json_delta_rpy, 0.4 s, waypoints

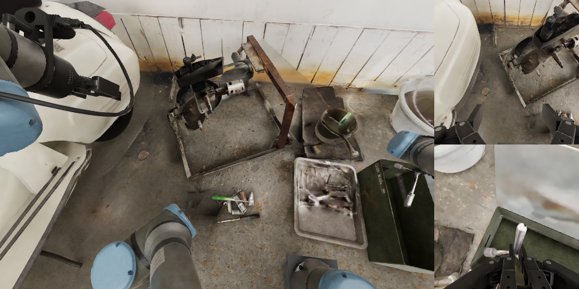R 404 -704 256, 10 -29 -95, -95 -30 -1, 10. L 372 340 617, 49 2 -87, 0 -100 -2, 88. Camera 73 0 939, 49 10 -87, 11 -99 -5

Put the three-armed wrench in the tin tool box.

{"right": {"position": {"x": -1.0, "y": 0.4, "z": -105.9}, "rotation": {"roll": 0.1, "pitch": 0.1, "yaw": 0.0}, "grip": 0.00}}
